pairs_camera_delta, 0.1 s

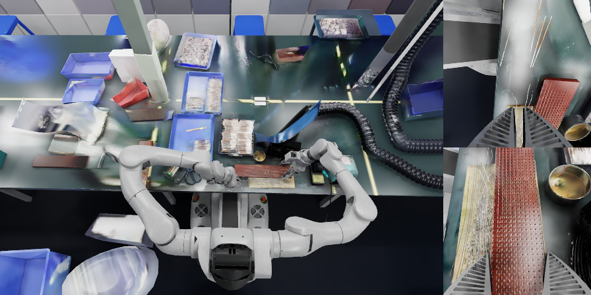R 348 135 1463, -41 41 82, 4 -89 46, 76. L 90 184 1371, 41 26 87, -13 -93 34, 11. Camera 1393, -2 -46 -89

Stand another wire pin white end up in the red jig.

R: position x=+0 y=+0 z=+0 rotation rx=+0.0 ry=+0.1 rz=+0.0 grip=-4 | L: position x=-22 y=+7 z=+5 rotation rx=-1.3 ry=-4.5 rz=+8.5 grip=+1
